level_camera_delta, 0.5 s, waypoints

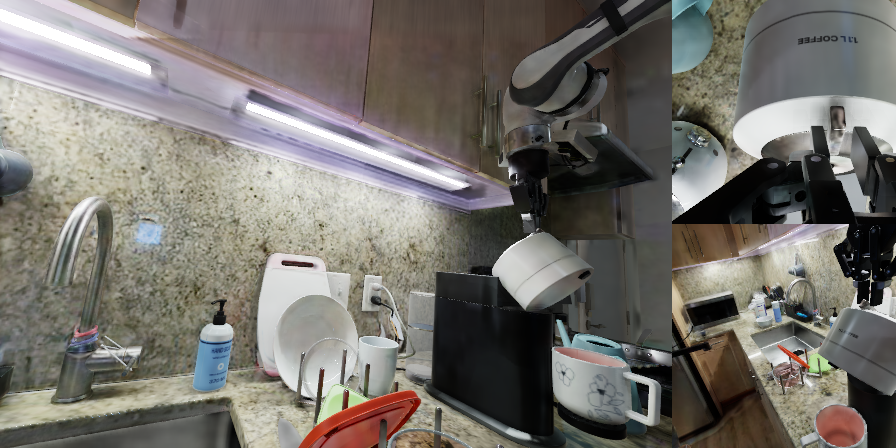R 413 -119 576, 3 100 -4, -84 1 -55, 20. Camera 287, -1 -14 99, 99 -10 0

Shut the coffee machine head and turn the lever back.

R502504496500500500499
